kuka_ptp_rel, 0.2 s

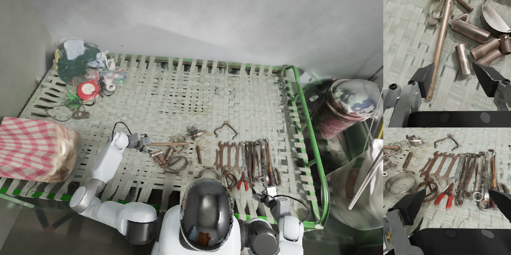R joints -120 71 72 136 25 -30 -34, 294 -333 224, 77 22 -60, 28 -96 0, 98. L joints 36 -32 0 -81 -7 11 61, 523 345 113, 32 -44 -84, -93 -33 -18, 63. Camera -91 39 1403, 52 3 -85, 10 -99 2

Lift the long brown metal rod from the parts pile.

L: PTP_REL {A1 -9.35, A2 -6.49, A3 5.87, A4 10.84, A5 7.16, A6 -7.78, A7 5.19}
L: GRIP(54.0)
